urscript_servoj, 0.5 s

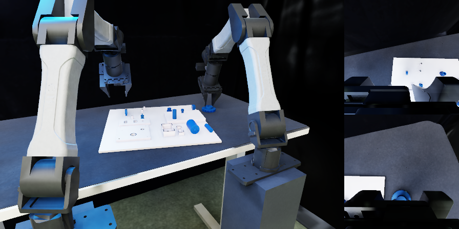R joints -16 119 89 -33 0 0, 445 -371 32, 44 -12 -89, -27 -96 -1, 29. L joints -27 121 104 -30 -8 -9, 489 20 113, 66 -18 -73, -26 -97 1, 60. Camera -364 195 344, 85 -40 -35, -43 -90 -1
servoj([-0.2715, 2.0792, 1.5509, -0.5737, 0.0007, 0.0084]) # right
rq_move(155) # right
servoj([-0.4746, 2.1121, 1.8166, -0.5315, -0.1330, -0.1586]) # left
rq_move(49) # left

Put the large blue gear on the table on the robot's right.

servoj([-0.2743, 2.0885, 1.5442, -0.4983, 0.0023, 0.0043]) # right
rq_move(255) # right
servoj([-0.4998, 2.2413, 1.9376, -0.5866, -0.1388, -0.1710]) # left
